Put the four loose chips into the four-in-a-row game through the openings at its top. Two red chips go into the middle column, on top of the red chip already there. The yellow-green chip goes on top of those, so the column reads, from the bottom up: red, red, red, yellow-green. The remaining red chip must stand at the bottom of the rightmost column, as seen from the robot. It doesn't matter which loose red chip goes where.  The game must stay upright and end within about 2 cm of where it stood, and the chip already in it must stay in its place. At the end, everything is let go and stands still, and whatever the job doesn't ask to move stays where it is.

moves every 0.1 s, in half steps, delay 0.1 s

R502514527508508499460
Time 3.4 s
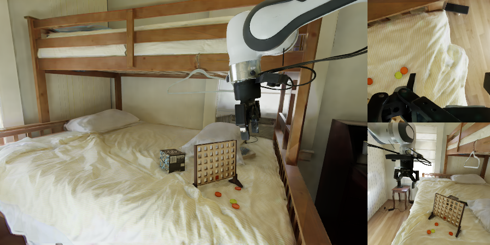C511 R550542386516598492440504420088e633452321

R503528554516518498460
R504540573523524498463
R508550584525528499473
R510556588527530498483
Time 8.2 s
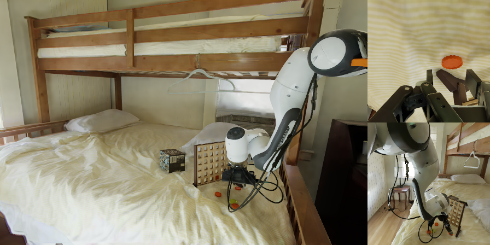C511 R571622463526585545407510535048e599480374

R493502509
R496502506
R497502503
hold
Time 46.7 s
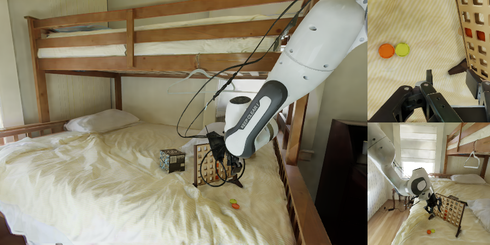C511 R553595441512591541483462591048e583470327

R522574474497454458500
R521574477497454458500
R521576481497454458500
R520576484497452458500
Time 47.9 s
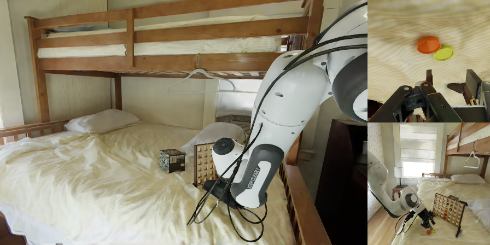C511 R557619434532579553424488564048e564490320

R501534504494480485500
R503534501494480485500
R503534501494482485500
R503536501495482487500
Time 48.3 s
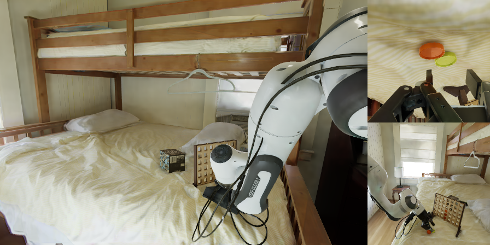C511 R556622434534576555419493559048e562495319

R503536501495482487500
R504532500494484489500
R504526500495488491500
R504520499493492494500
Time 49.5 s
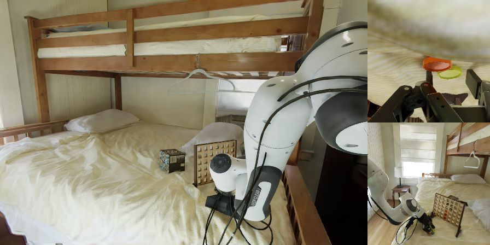C511 R557627435534574557414501551048e559499320

R497496493
R502498495
R505500496
R507500497
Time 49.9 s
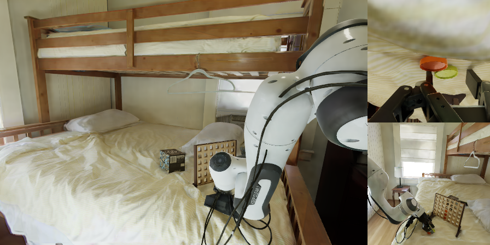C511 R556627435533575557414500551048e560498321

R509502496
R507500497
R506500498
hold
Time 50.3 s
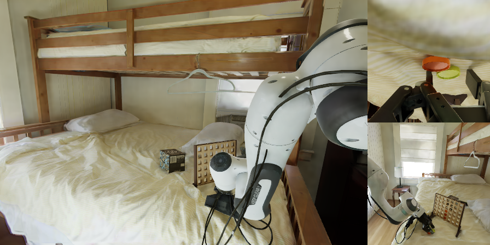C511 R557627434534575557414500551048e560498321

hold
hold
hold
R499500498500500500460
R499500498500500500460
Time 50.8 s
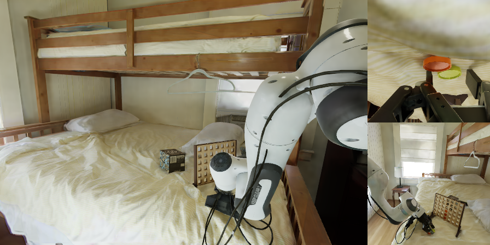C511 R557627434534575557414500551047e560498321

R500502500500500500460
R500502500500500500465
R500502500500500500470
R500500500500500500470
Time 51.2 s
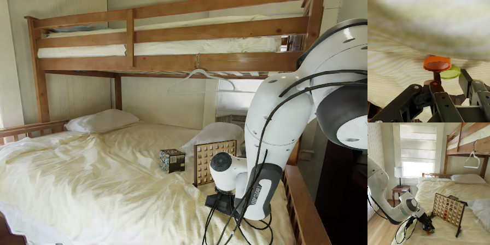C511 R557627434534575557414500551030e560498321

R500480500500512513470
R501460502500524523490
R500442506503536535490
R501430508501542542490
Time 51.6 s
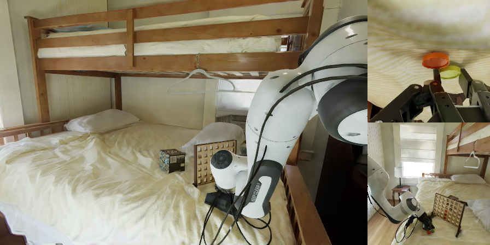C511 R557625435533577556416496554030e561495321

R501426508500546545490
R500428506498546546490
R500430506498548546490
R498432507498548546490
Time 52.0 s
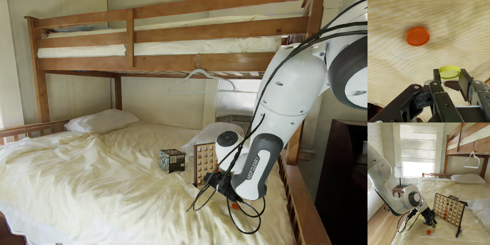C511 R556614437527582551430480569030e568485325

R496432508498548546490
R493434509498548546490
R492434512498548546490
R490434514497548544490
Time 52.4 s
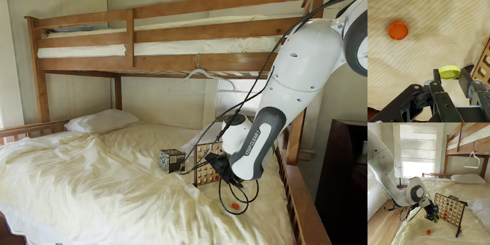C511 R556604440519587546451468581030e576476328

R489434517495550544490
R487434518495550544490
R484432521498548546490
R481432524498548546490
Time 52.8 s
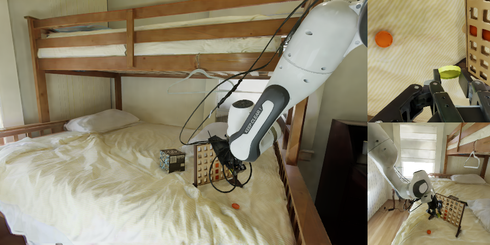C511 R556595443510590541477462589030e585469331

R478432526498548546490
R476430528497550544490
R473430530497550544490
R470428533497550544490
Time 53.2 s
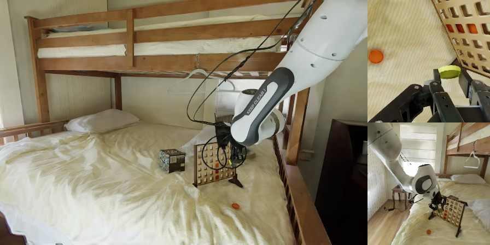C511 R555586447500592539505461592030e593464333

R468428534497548544490
R466428534497548544490
R465430537497548544490
R464430539497550544490
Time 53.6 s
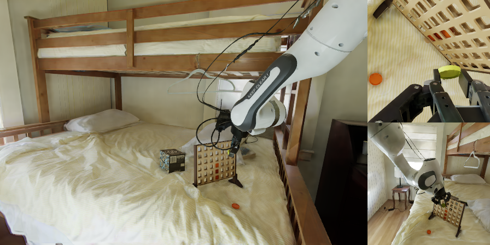C511 R554577452490591540532465588030e599461335

R460432543498550541490
R461432549498550541490
R458438554498550541490
R458442559498550541490
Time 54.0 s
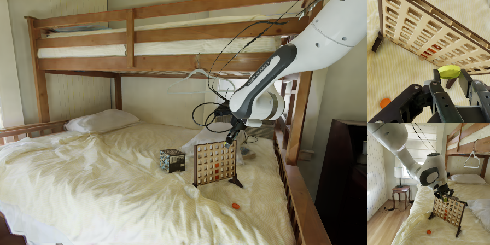C511 R550569458481589542556475579030e602460337

R456456559500548539490
R455468556500544534490
R456480553500538530490
R465490543503528518490
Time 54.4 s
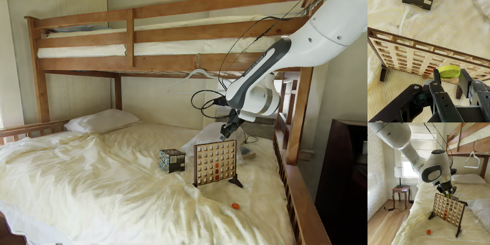C511 R546563464473586544574489566030e601460339

R469502537503526514490
R472508534504524511490
R471512532504524511490
R474514533506524511490
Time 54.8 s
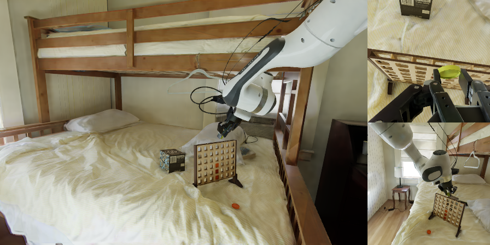C511 R544563467470584545580496560030e599461340

R476516533506524511490
R476516533504524511490
R477514530504522509490
R480510527505518507490e451528501
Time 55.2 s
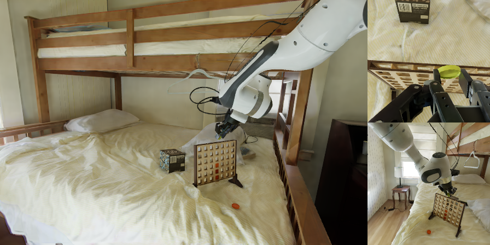C511 R542564469469583547584500554030e597463342

R483508523506514504490
R486506520505512502490
R487506518506508500490
R487504518506508500490
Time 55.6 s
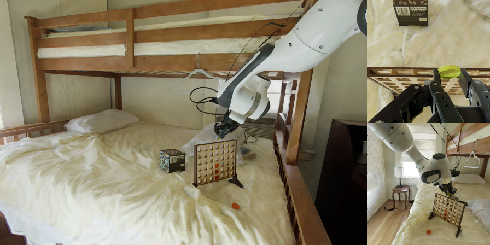C511 R541565470469582548586502551030e595464342

R487504518506508500490
R488504513506506498490
R490506508
R493504505
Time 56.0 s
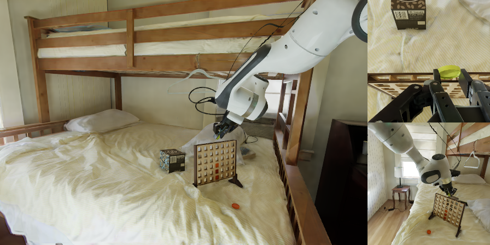C511 R540565471471581550587501549030e592466342

hold
hold
R504496500
R506496498
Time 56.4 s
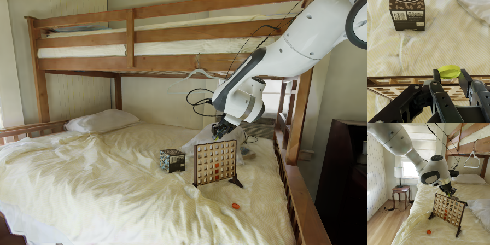C511 R539566472472581552587500548030e590467342

R503496497
R500498494
R499500492
R499500492
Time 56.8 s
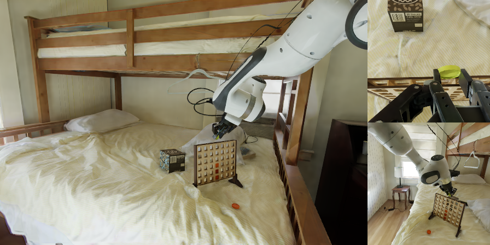C511 R540565473472581552588500548030e590467342

R500500494
R502500493
R502500495
R502500495
R502502495
R502504495
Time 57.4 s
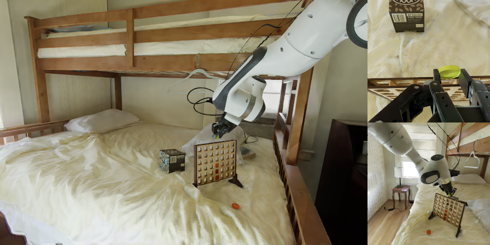C511 R539565472471581552588500548030e590467342

R502504495
R500504496
hold
hold
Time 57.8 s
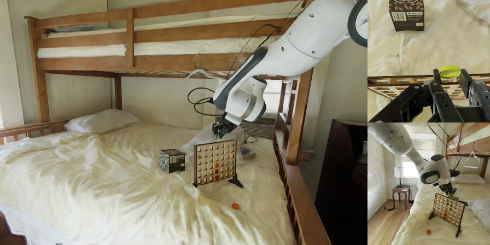C511 R540565472471581551588501548030e591467342

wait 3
R500504500
R502510499
R502514499
R503516501
R503514503
R505512507
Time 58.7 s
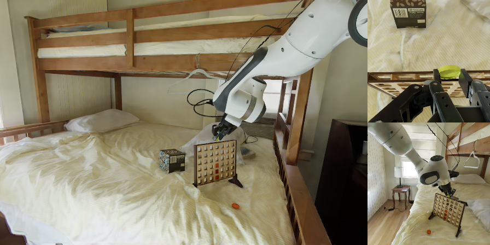C511 R539567470471582550587501549030e591467342

R505512509
R506512511
R506508511
R506506511
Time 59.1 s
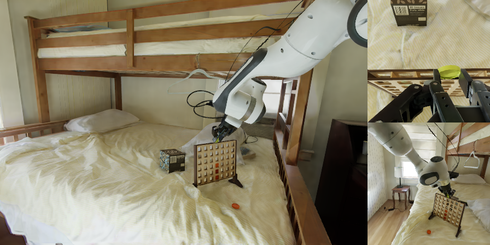C511 R539568470471582549587501549030e591467342

R506506511
R506506511
R506506511
R506506511
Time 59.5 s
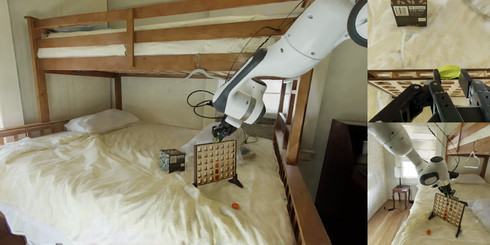C511 R539568470471582550587501549030e591467342

R505506509
R503506507
R502506506
R501504504
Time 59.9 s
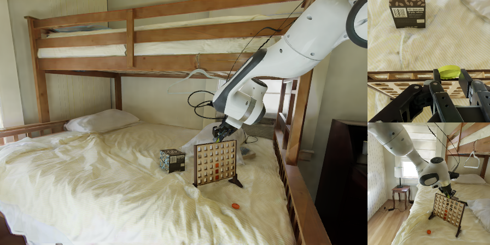C511 R540569471471581551587501549030e591467343

hold
R494498502
R494496502
R494494502
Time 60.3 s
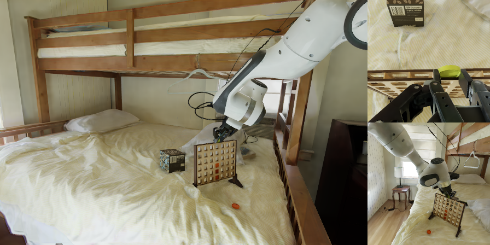C511 R541570471471581551588500548030e590467343

R494494502
R494496502
R496498501
R497498499
hold
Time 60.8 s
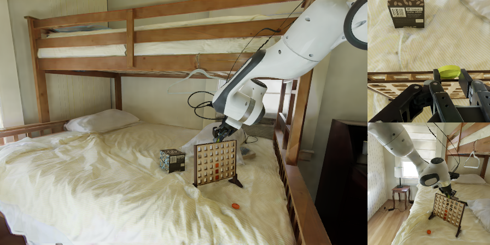C511 R540569471471581551587501549030e590467343

hold
hold
hold
hold
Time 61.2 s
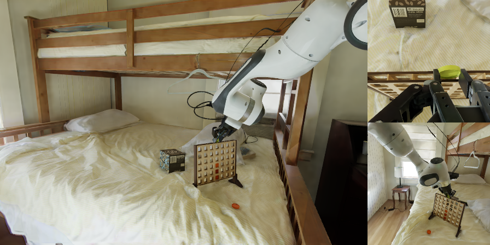C511 R540569471471581551587500549030e590467343

hold
hold
hold
hold
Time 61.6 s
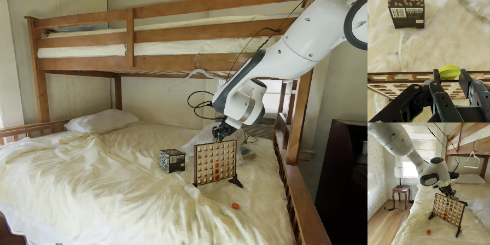C511 R540569471471581551587500549030e590467343

R500502500498500501518
R502502499498500501518
R500502500499500503518
R500502500499500503511
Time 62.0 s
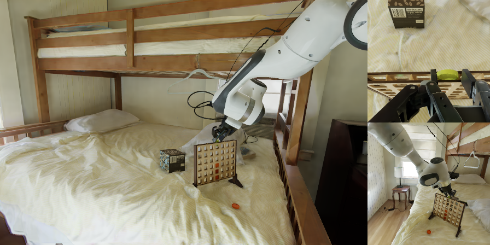C511 R540569471471581551587500549042e590467343

R512496474492490490500
R524490450487478477500
R535496427482470468500
R540506408478468465500
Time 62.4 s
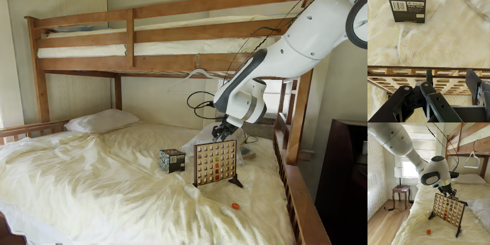C511 R542568469474584547584496553048e591467341

R539524398476466464500
R539538398476464464500
R536550403476464464500
R535558410478464464500e500496477
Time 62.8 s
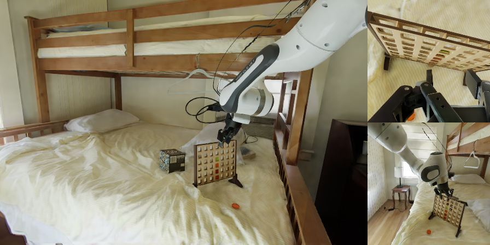C511 R546571457484593534573487567048e593464335

R533562417478462464500e487504482
R532564426479460461500
R534568436480460458500
R534572442482458458500
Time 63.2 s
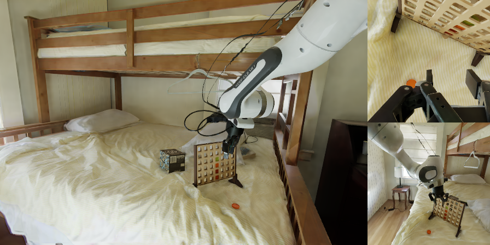C511 R550580445496598521558486580048e591465332

R529576446482458458500
R527578452482458458500
R526580460479458456500
R524580467479458456500
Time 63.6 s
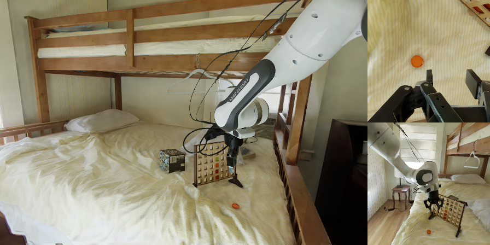C511 R553591435512599512539485591048e585469331

R522580474479458456500
R522580479479458456500
R519582482479458456500
R516584485479458456500
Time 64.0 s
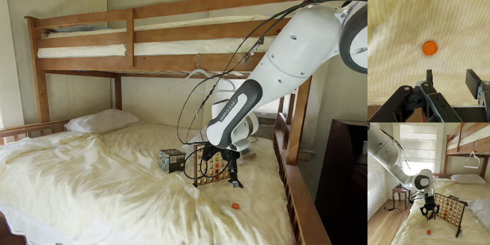C511 R555604428529596505519489598048e576476331

R512560498485470467500
R512558504486472469500
R511552507485472471500
R508548505484472474500
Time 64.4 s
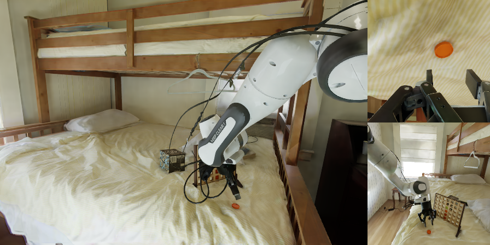C511 R557614424544590504504494600048e568486332

R507536508488478479500
R506530511489482481500
R505526513489482483500
R502524512490484485500
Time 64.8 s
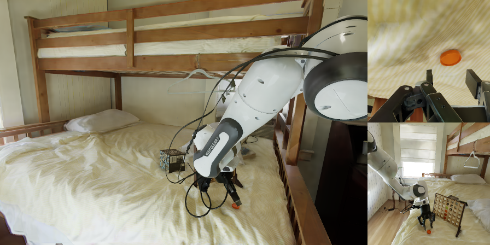C511 R557620423551586504495499600048e564492333

R502524512491484486500
R504522511491486486500
R504520511491486486500
R504520511491486486500
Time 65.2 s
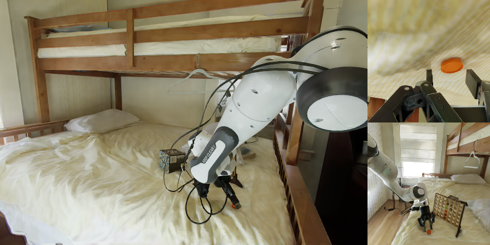C511 R557624424556583504490502599048e562496333

R504518511491486488500
R504514509492490490500
R503512507493492494500
R502510506494494496500
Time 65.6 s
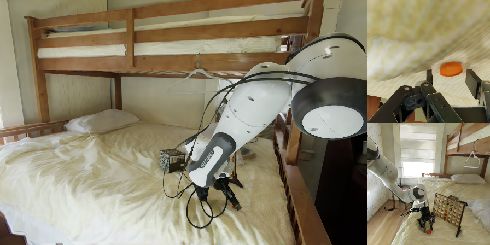C511 R557625424559581505486504599048e560499334

R502508506494494496500
R501508504494494496500
R501508504494494496500
R501508504495496498500
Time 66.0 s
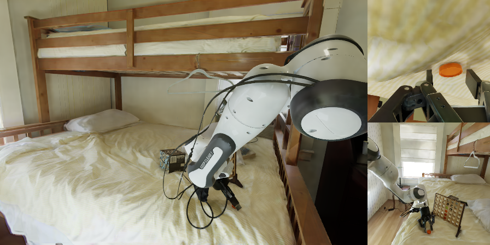C511 R558626425560580505485505599048e560500335

R501506504
R500504500
hold
R499502496
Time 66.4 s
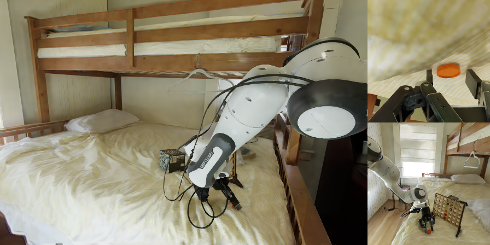C511 R558626425560580504484507598048e560500337

R499500496
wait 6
R499502496
R499504496
R499504496
R499504498
R499504498500500500460
R499504498500500500460
R500504500500500500460
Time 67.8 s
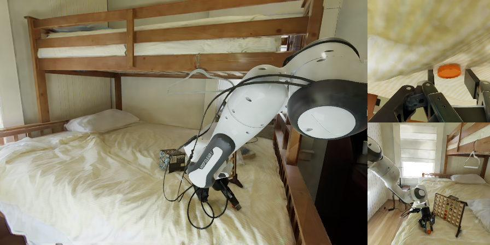C511 R558626425561580504484508598040e560500337

R499504503501500502465
R499502503503500501470
R499502503503500501470
R500470511506510515470
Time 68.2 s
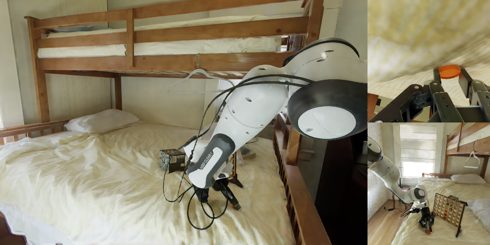C511 R558626425561580504484508598030e561499336

R501438519511518528490
R505410530515526541490
R516386530514530548490
R523376528513534551490
R526378524510536554490
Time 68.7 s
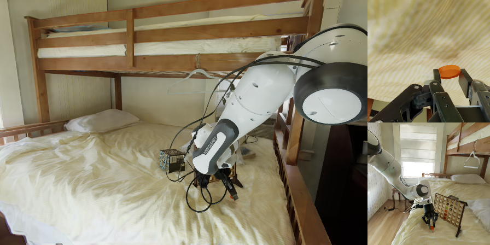C511 R557618432548588506493497600030e565492337

R526386524509536552490
R526394524509538552490
R525400527510538550490
R524404529510538550490
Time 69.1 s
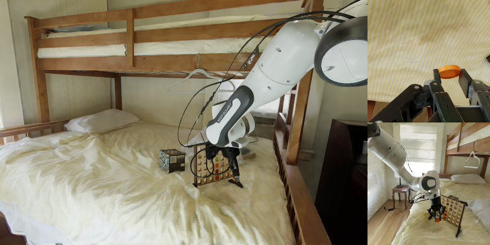C511 R560602441527596507511490599030e576478339

R523406534512540549490
R522410536512540549490
R521412539511540547490
R520414542511540547490
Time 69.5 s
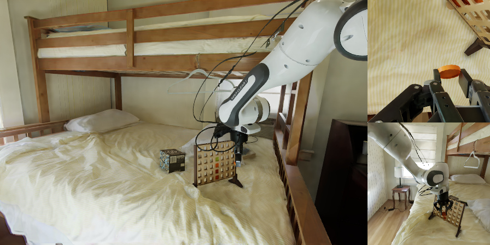C511 R563588450508599512531486594030e587469340

R518418547513542546490
R516420549513542546490
R518424553512542544490
R517428558514542544490
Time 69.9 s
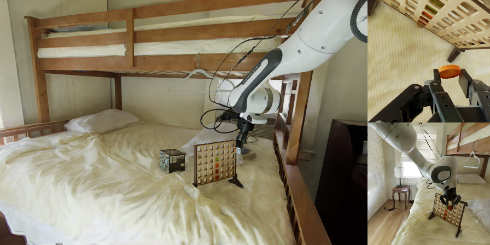C511 R565576460492597521552486584030e596464341

R518432564514542542490
R518436570515542541490
R510446571516540537490
R503456570515536533490
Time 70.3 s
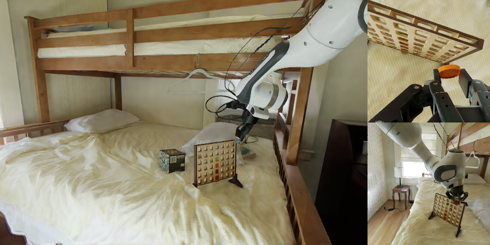C511 R567567470479592533570490571030e601462343

R495466562512530527490
R498476546510522520490
R498488539508520516490
R496498534507518512490
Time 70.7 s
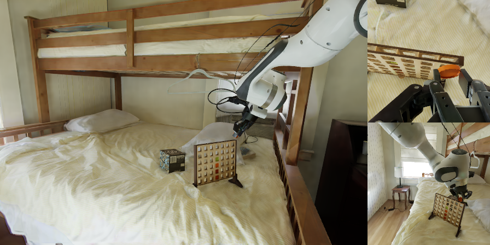C511 R565563477473587541580496560030e601462346

R495504532508516510490
R497506531507514508490
R499504530509512507490
R501502532509510507490e494510519
